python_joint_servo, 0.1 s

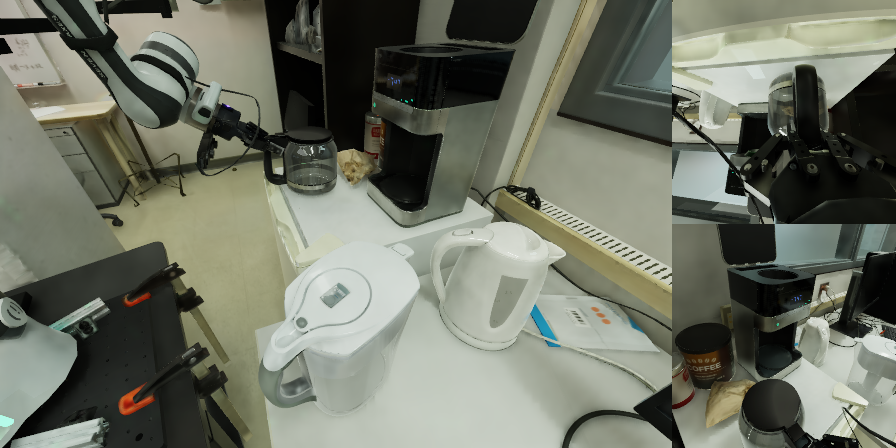R joints 40 21 4 -128 -93 130 141, 527 304 133, 78 -28 -56, 32 95 -3, 30. Camera 294 -375 414, 41 68 -61, 85 -53 -2
arm.servo_j([0.690, 0.375, 0.073, -2.228, -1.619, 2.272, 2.453])
arm.gripper.move(0.030)

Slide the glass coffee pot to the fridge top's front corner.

arm.servo_j([0.709, 0.392, 0.077, -2.202, -1.662, 2.263, 2.490])
arm.gripper.move(0.000)
